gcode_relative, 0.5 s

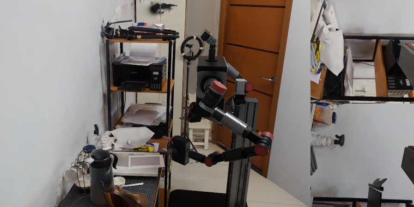R 162 -111 252, 79 61 12, -20 6 98, 70. L 243 246 202, 84 -54 1, -1 0 100, 70. Camera 84 1768 1005, 13 -93 -34, -99 -14 0

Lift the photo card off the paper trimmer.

T1 G91 G1 X-10.1 Y138.8 Z-124.4 A-34.9 B-2.3 C13.0 S70.0
T2 G91 G1 X0.0 Y0.0 Z0.0 A0.0 B0.0 C0.0 S70.0
